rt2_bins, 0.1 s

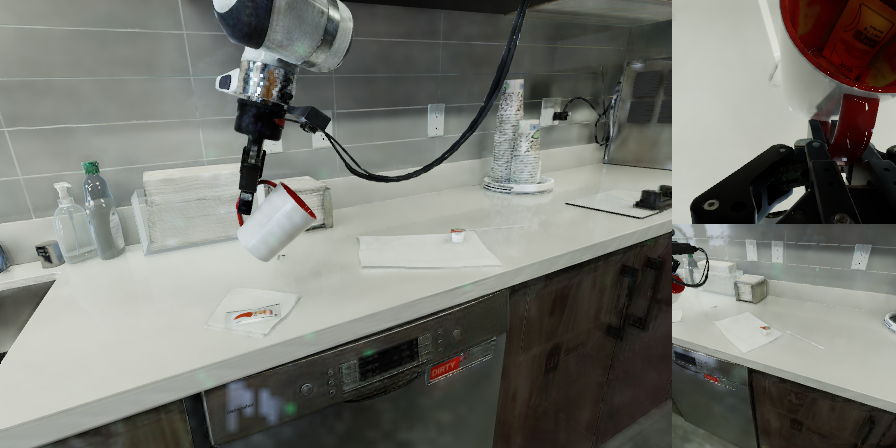R 626 318 170, 2 28 -96, -97 23 4, 12. Camera 42 398 314, 88 -36 -31, -40 -92 -5

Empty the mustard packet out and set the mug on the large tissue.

0 128 148 126 140 125 131 255
